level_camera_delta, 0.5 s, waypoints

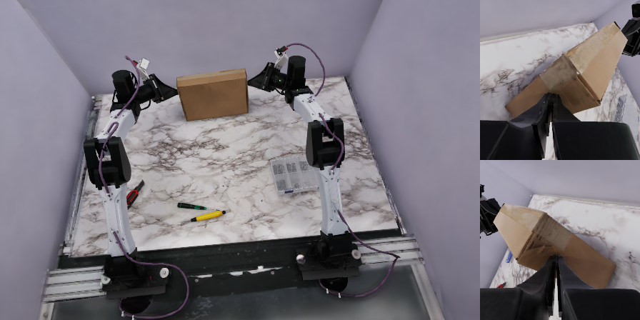R 31 793 780, -82 16 54, 47 73 50, 0. L -264 802 745, 74 17 65, 57 -69 -46, 0. Camera 949, -1 88 48, 100 2 0

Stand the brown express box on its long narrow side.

R484507505498506498500 L506495506500497500500
